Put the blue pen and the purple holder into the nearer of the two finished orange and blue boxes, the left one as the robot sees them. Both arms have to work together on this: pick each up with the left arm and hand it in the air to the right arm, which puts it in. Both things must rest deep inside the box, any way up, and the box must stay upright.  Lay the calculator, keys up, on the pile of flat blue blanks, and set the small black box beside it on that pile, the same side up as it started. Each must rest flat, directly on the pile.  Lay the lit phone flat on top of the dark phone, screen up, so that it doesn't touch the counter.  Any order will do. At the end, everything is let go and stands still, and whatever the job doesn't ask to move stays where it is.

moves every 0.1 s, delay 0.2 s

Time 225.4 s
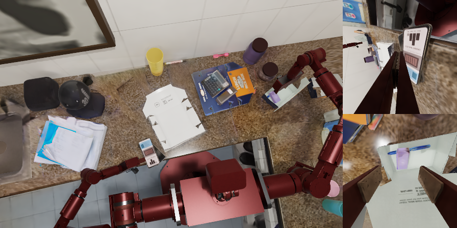C577 R658805358509599486586499550055e682719306 L463814260572564529441577475000e375765177

L500500511500500504500
L501499512500500504500
L502502512498499506500
L501502515499500507500e504522530
L502501515498500506500e506522532
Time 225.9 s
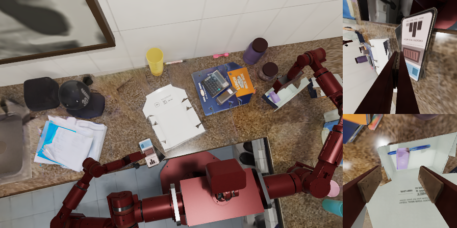C577 R658805358509599486586499550055e682719306 L464816266564572527434570471000e374771190

L502500510499500503500
L502500510499500503500
L501502512498499506500
L502502514498500506500
L502502514498500506500
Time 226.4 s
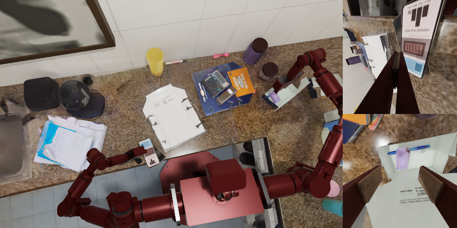C577 R658805358509599486586499550055e682719306 L465817272557578524428562468000e377779204

L501501509499499504500
L502500509499500504500e508509521
L502502512498500505500e511510530
L503502514498500506500
L503502514497499506500
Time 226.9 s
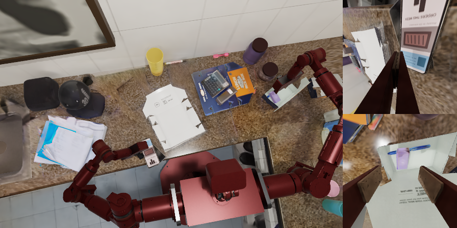C577 R658805358509599486586499550055e682719306 L466818278549584521423553466000e380783219

L502500509499500503500
L501500509499500504500
L501502512497499506500
L503502514498500506500
L503502513498500506500
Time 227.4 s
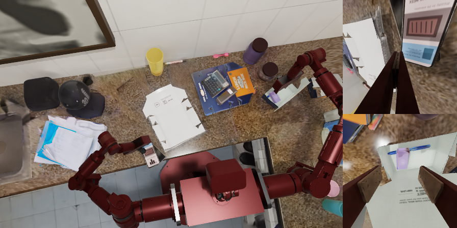C577 R658805358509599486586499550055e682719306 L466819284540590518419544462000e385783233

L501501509499499504500
L501500508499500503500e510503514
L502502509498500504500e512503517
L502502509498499504500
L501501509498499504500
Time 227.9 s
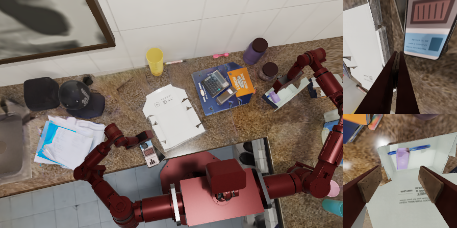C577 R658805358509599486586499550055e682719306 L467820290532594515415535460000e390782244

L501501508498500504500
L502501507499500503500
L501500506
L501500505499500502500
L501501505499500503500
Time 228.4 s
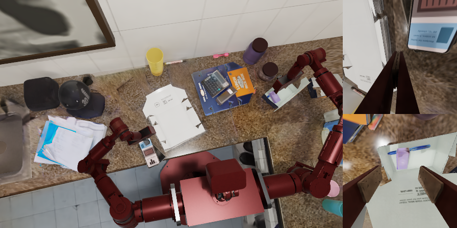C577 R658805358509599486586499550055e682719306 L468820294526596513414529458000e395781251

L501501505499500502500
L500501504499499502500
L500500504
L501500504499500502500
L501501503
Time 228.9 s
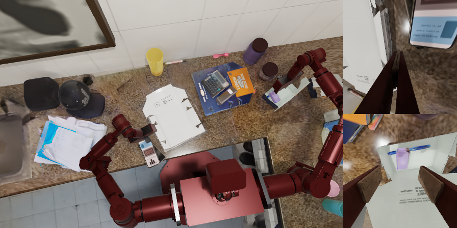C577 R658805358509599486586499550055e682719306 L469821297522597511413525457000e397780255

L501500503
L500500503500500501500
L500501503
L500501502499500501500
L500500502
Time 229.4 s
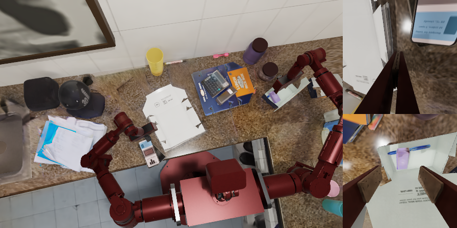C577 R658805358509599486586499550055e682719306 L469821298520597510413522457000e399779258

L500500502500500501500
L501500502500500502500
L501500502
L500501503
L500501503499499501500
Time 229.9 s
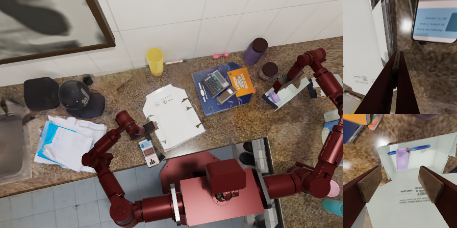C577 R658805358509599486586499550055e682719306 L469821299518598509412520457000e400778259

L500500502
L500500502
hold
hold
hold
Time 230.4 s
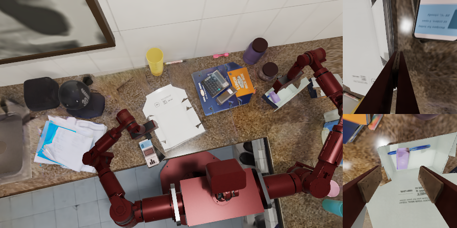C577 R658805358509599486586499550055e682719306 L469822301517598509412519456000e401778260

hold
L501506500
L502512501500500501500
L503513501
L503512501
L502513501
L502513501
